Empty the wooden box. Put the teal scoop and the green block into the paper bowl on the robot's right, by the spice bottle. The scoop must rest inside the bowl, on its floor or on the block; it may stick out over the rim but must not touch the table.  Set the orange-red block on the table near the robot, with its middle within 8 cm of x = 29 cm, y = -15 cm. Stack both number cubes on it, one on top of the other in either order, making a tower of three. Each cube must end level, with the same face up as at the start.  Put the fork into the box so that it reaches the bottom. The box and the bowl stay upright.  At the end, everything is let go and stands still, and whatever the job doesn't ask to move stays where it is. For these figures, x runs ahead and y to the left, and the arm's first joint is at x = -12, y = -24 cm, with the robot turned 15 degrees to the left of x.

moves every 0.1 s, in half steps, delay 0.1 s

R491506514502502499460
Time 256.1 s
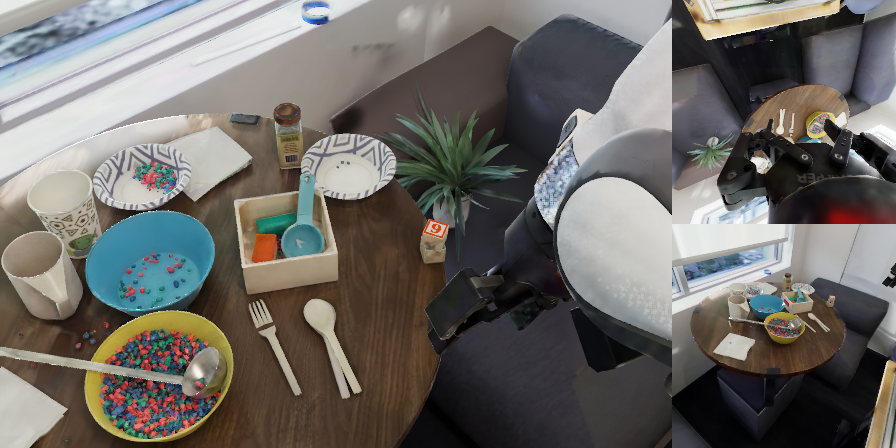C548 R530630331467594503415472456087e590571215

R485514529503504498460
R462532569506508495460
R443550603510510493470
R422568629511514492480
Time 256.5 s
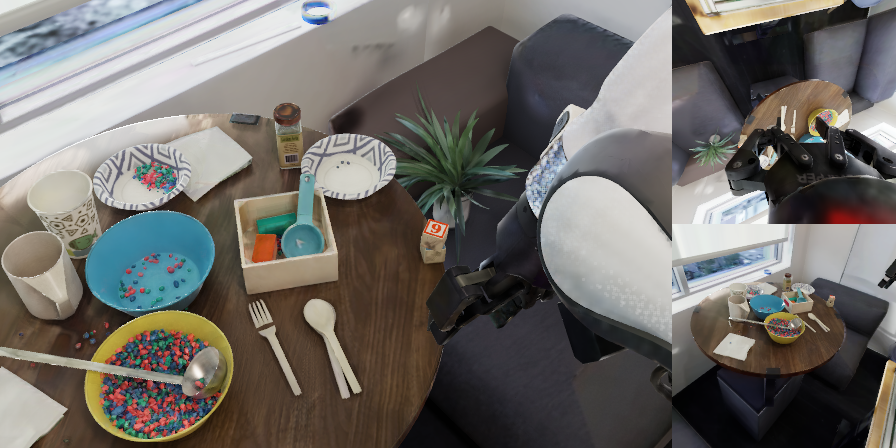C548 R526633340468594509413475457048e586566222

R414578641512516489491
R410580649512518489500
R409578652512520489500
R410576653512520489500
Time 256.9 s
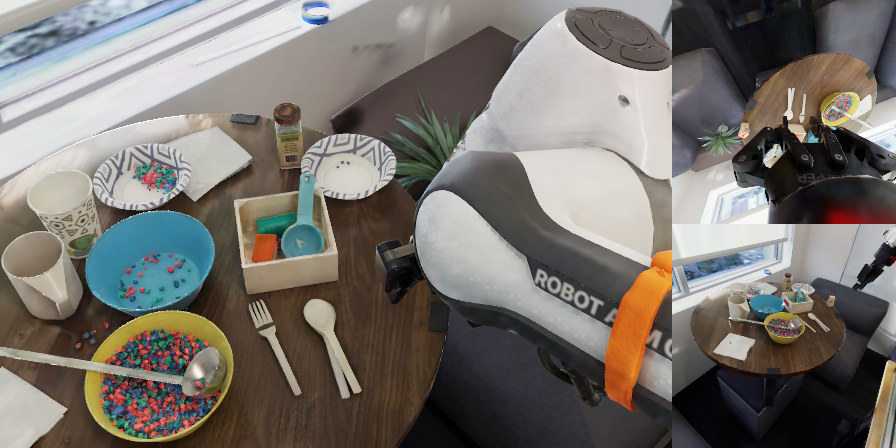C548 R514645360475595519409483462044e575558239

R409576654512520489500
R409576654513520490500
R408576657513520490500
R411576658514520489500
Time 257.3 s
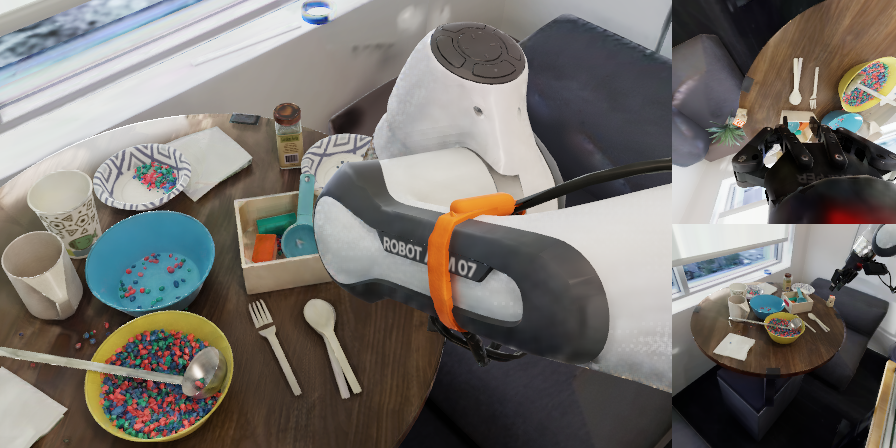C548 R504654378480594526406489469044e562556258

R412576659514520489500
R418572650514518489500
R422568642514516489500
R433556621513514490500
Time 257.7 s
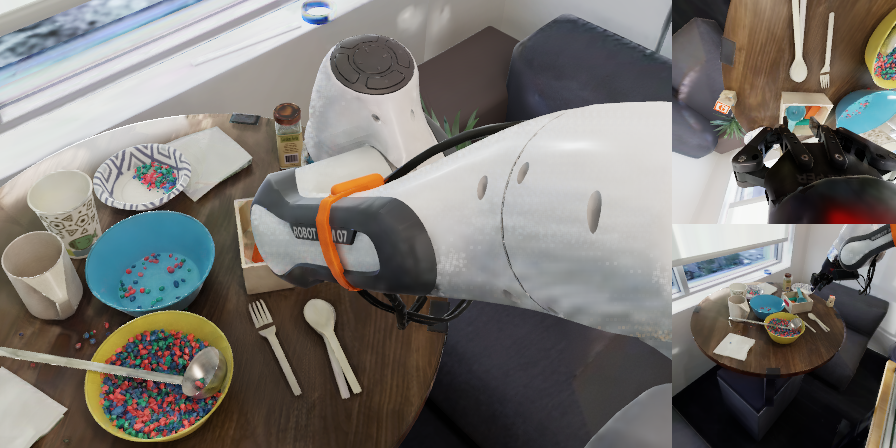C548 R491666400488593534403496477044e546561279

R443546603512512493500
R458530577509510496500
R472518556508508497500
R487506535506506498500
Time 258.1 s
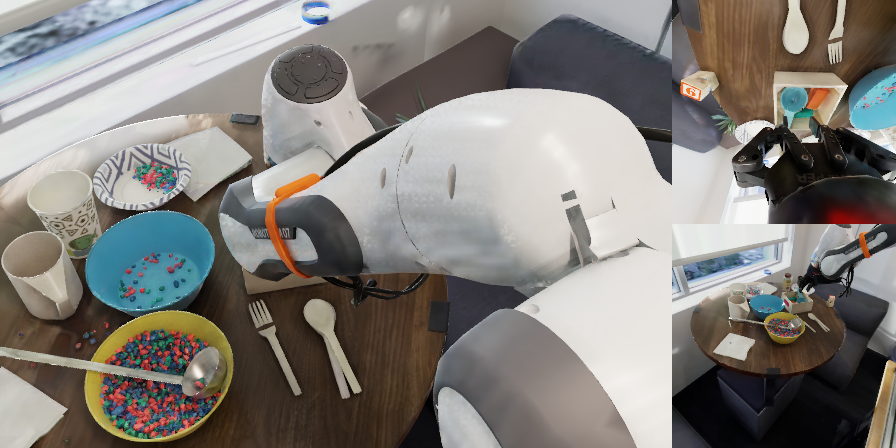C548 R485672410492592537402499481044e538566288

R494500522503504498500
R498496511
R499496506
hold
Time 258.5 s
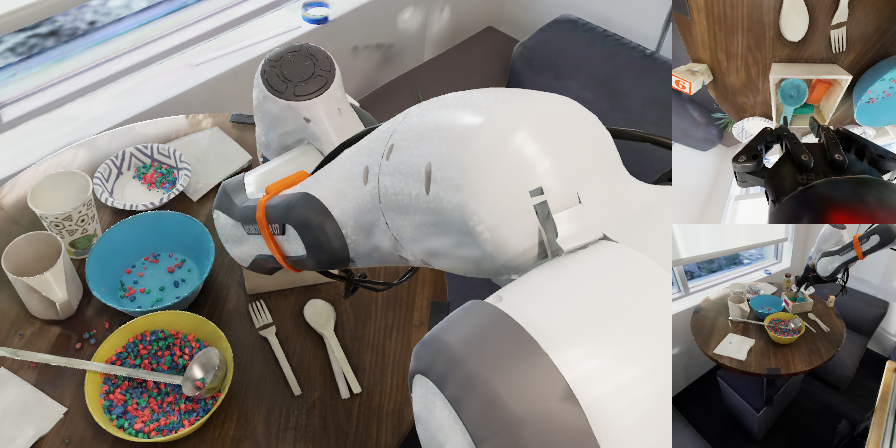C548 R484672413492592539402499481044e537567290

hold
hold
hold
hold
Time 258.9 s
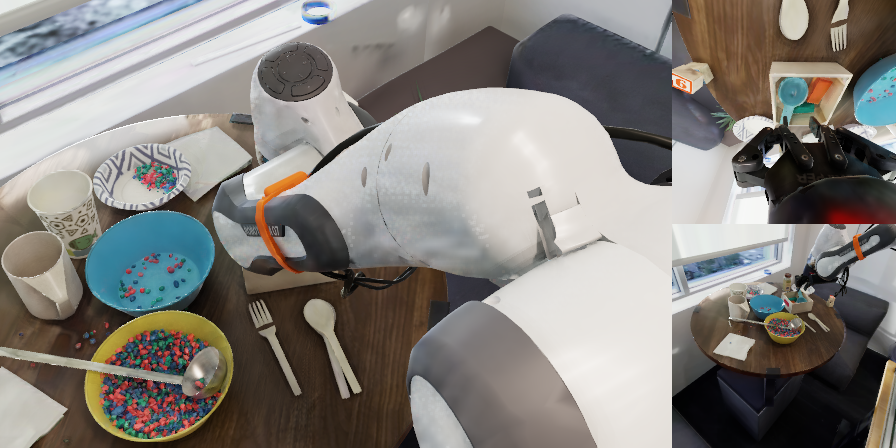C548 R484672413493592539402500482044e536567290

hold
hold
hold
R500510507
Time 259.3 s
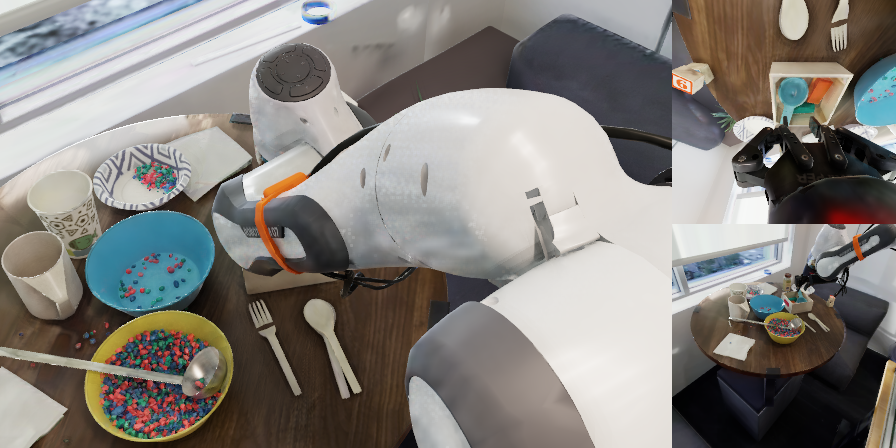C548 R485672413493592539402500482044e536568290

R498522514
R496532521
R493540528
R494538525
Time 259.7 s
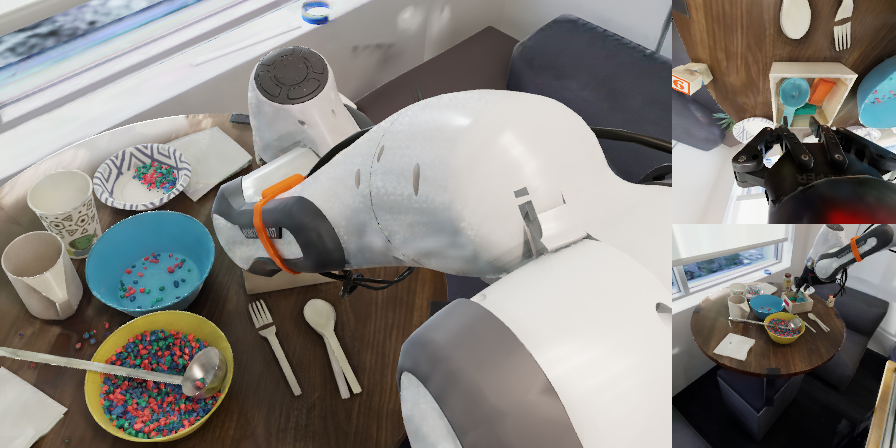C548 R484675414494592538402501482044e535569292

R494532522
R495526516
R497520512504500505500
R503512510505500506500
